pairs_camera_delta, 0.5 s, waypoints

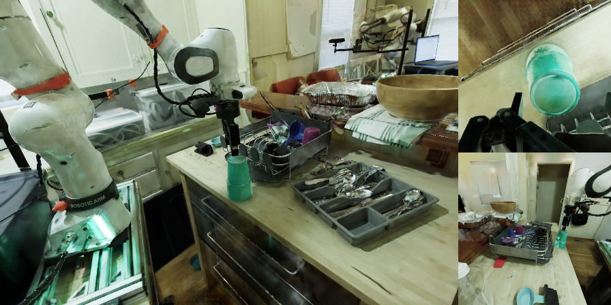R 9 -7 743, 10 90 43, -20 -40 89, 84. Camera 486, -10 -90 -43

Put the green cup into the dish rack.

position x=+19 y=+52 z=+22 rotation rx=+0.6 ry=-0.7 rz=-0.5
